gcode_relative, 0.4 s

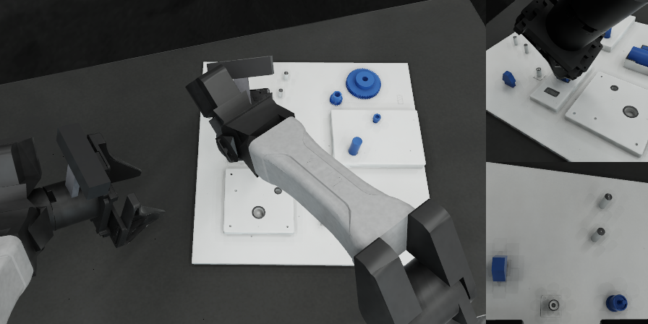R 539 -123 31, 57 -33 -75, -28 -94 20, 9. L 471 76 90, 25 -88 -41, -96 -28 1, 73. Camera 169 6 763, 42 -11 -90, -27 -96 -1

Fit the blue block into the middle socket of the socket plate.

T1 G91 G1 X-1.9 Y-1.0 Z-1.8 A4.4 B-5.5 C-0.3 S0.0
